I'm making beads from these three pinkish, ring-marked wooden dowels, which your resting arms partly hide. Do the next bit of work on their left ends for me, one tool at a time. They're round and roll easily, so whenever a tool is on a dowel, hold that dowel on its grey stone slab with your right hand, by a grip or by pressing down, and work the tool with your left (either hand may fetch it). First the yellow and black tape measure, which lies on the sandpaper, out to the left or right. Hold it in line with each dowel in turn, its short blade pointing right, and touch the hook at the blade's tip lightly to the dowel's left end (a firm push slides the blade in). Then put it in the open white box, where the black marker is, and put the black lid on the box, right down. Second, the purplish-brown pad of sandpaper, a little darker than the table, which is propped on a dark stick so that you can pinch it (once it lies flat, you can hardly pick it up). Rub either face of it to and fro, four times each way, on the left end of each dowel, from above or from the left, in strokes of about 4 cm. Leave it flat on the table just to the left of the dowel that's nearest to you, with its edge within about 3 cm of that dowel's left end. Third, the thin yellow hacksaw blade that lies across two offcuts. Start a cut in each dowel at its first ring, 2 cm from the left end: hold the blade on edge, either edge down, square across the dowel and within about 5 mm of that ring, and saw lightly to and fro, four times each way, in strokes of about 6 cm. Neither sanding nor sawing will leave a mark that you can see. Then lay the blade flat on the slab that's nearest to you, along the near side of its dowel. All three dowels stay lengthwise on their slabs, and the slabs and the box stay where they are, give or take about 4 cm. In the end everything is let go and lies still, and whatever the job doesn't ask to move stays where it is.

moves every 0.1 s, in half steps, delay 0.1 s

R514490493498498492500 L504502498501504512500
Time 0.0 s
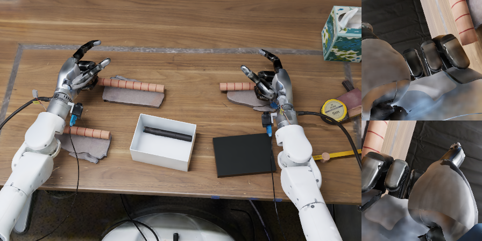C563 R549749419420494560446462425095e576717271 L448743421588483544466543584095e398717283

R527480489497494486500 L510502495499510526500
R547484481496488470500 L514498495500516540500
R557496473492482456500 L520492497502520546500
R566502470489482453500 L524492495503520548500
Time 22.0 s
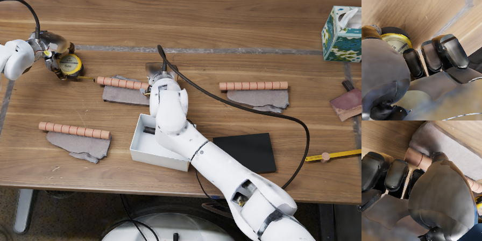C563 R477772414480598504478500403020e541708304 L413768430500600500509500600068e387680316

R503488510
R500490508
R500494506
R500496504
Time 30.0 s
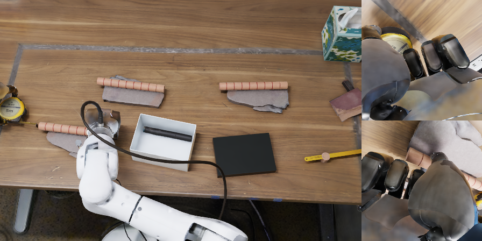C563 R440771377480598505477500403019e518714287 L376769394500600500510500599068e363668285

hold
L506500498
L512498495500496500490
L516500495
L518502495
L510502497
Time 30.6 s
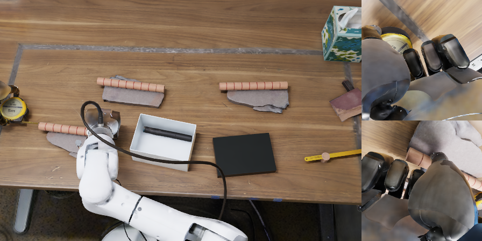C563 R440771377480598505477500403019e518714287 L378768393499600500508500600068e362667284

L506502498
L506502498
L506502498
L492502500
L478502503
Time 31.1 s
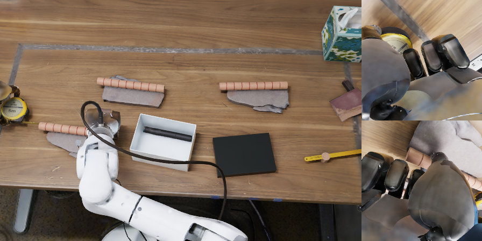C563 R440771377480598505477500403019e518714287 L378769393500600500509500600068e362667284

L480502503
L486498507
L498496504
L498496504
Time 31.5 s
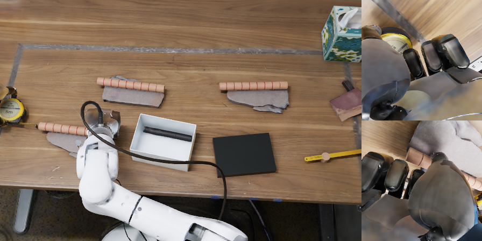C563 R440771377480598505477500403019e518714287 L376769393500600499509501600068e363668285

L498498504
L496498504
L498498504
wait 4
R500500500500500500540 L494468500
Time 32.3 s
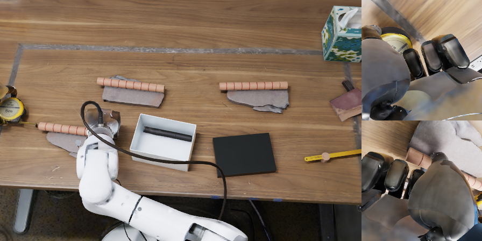C563 R440771377480598505477500403019e518714287 L375769393500600500508500600068e362667284

R500500500500500500540 L490436501
R500470500500500500540 L526434497502518502490
R500438500500500500525 L572450490504536504490
R528412502502498500512 L603472480502548506490
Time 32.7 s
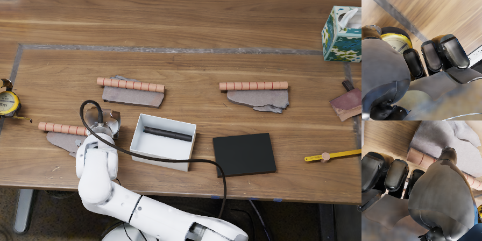C563 R440766376480598504477499403072e522714289 L380758392498600501520500598068e362664284

R556408499 L601480483502552508490
R590430495502494502500e597522507 L605482484502554506490
R600448489504488506500e613534474 L607482484502554504490
R617480480498490506500 L603482484504554506490
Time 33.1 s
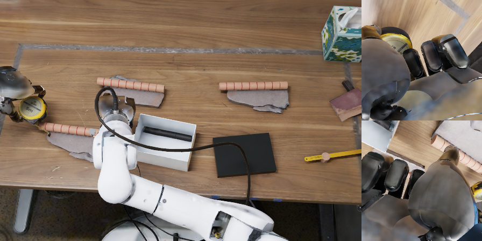C563 R458753375480598504481500402074e539715292 L401755388493600504556501583068e363665288

R617478484500492504500 L603482484504554506490
R618476488502492504500 L605482484504552506490
R618482488500490504500 L607482484502552506490e533534550
R622484489502492504500 L605482484502554506490e539532558
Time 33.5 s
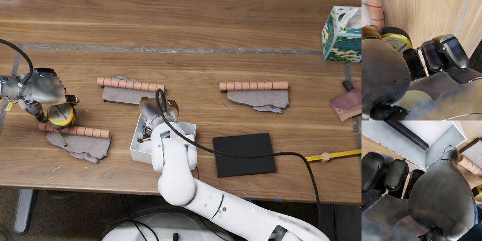C563 R483752371479598501488498401074e565716283 L422753384489599510584504555068e368669297

R624484493504492504500e610478426 L603482486504552504490
R626488491502492502500 L599482485504552506490
R630488493502494502500 L603484480502554508490
R632486495504494502500 L603486480502554508490
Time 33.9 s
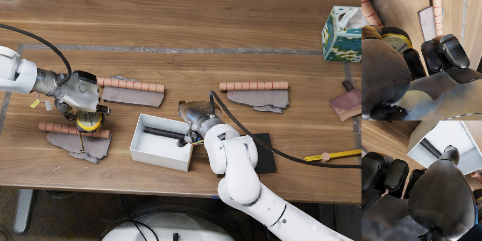C563 R508751369476597499495498400074e587709269 L443750381490598517598507518068e378673310

R634488495504494500500 L601486483502552506490
R634490495504494500500 L601486481500552506490e570470572
R636494495502494500500 L603488478500554508490e576456572
R642498494502496498500 L597492479503554510490
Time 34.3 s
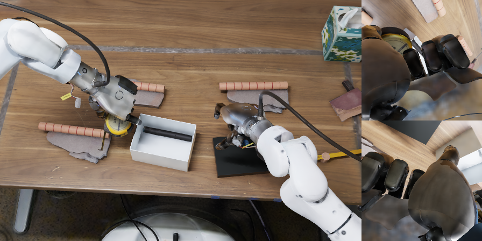C563 R532750366474597498502499400074e602696255 L465747378493597523597512480068e394670324

R642500494502496498500 L595494475503554510490
R640504492502494500500 L595494477503554510490
R642508492500494500500 L595496479503554510490e609428546
R624516493500496498500 L573502482501544510490e598428533
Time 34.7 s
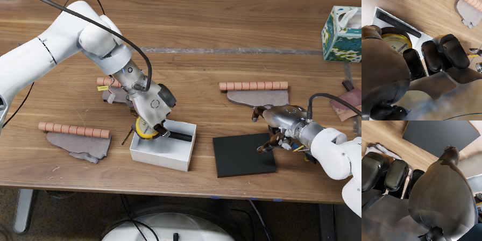C563 R558751364474596498508500400074e608685246 L488745373499596526581516444068e412661335

R602522494 L544508494503536512490
R554530495 L518524503502518508490
R520536499 L512530499
R500524500 L498522500e510492501
